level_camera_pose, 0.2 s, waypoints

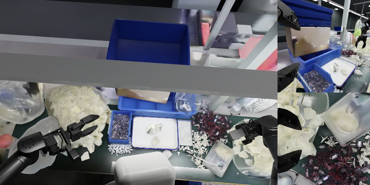R 634 1194 291, 12 99 5, -30 -1 95, 61. L -189 985 317, 78 32 53, -23 94 -23, 92. Camera 1265, 1 90 44, 100 -1 0
R659799323512599505470499595061 L453746329578532553477594477092

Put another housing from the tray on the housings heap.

R659798323512599505470499595061
